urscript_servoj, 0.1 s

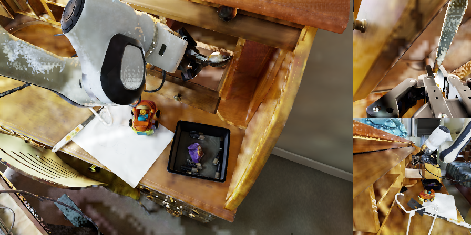R joints 29 27 -44 -121 -30 189 76, 723 -116 240, 66 -29 -69, 62 73 29, 8. Camera 373 -328 700, 35 30 -89, 64 -76 -1
servoj([0.5123, 0.4774, -0.7627, -2.1149, -0.5171, 3.2907, 1.3226])
rq_move(230)

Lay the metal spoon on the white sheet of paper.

servoj([0.4553, 0.3927, -0.7441, -2.2279, -0.5142, 3.4627, 1.4206])
rq_move(254)
